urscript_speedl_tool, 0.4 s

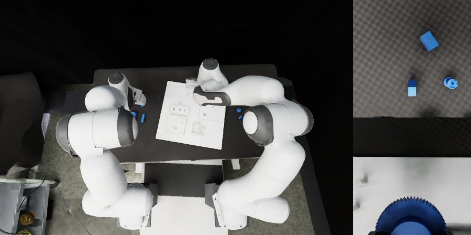R 147 1081 532, -1 100 1, 99 1 -17, 32. L -275 1094 466, 0 100 0, 98 0 -18, 28. Camera 1173, 0 95 32, 100 0 0

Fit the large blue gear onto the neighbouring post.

speedl(in_tool([-0.007, -0.126, -0.002, 0.00, 0.00, 0.00]), a=5) # right
rq_move(255) # right
speedl(in_tool([0.000, 0.000, 0.000, 0.00, 0.00, 0.00]), a=5) # left
rq_move(160) # left
